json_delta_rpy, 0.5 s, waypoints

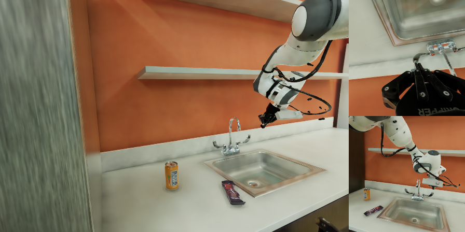R 669 -382 185, 58 -9 -81, 15 99 0, 0. Camera -54 463 398, 92 -36 -14, -37 -93 -3

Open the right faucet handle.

{"arm": {"position": {"x": 83.4, "y": 2.7, "z": -38.0}, "rotation": {"roll": -0.6, "pitch": -4.1, "yaw": -5.7}}}
